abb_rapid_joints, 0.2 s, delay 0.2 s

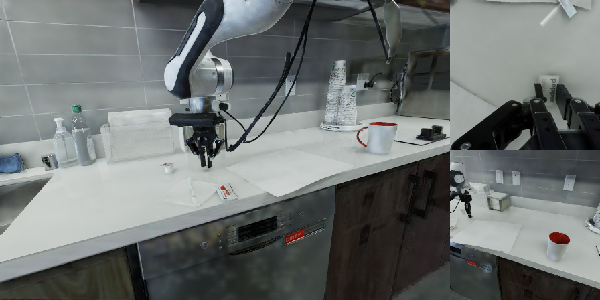R joints 31 39 -18 -85 13 124 54, 679 218 25, -2 0 -100, 69 72 -1, 21. Camera 9 390 270, 90 -32 -28, -35 -94 -4
MoveAbsJ [31.5,39.4,-17.6,-84.9,13.3,123.7,54.0], vmax, fine, tool0;
g_MoveTo 20.9;

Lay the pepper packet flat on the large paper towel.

MoveAbsJ [31.8,37.8,-18.1,-85.3,12.3,123.2,54.5], vmax, fine, tool0;
g_MoveTo 9.5;
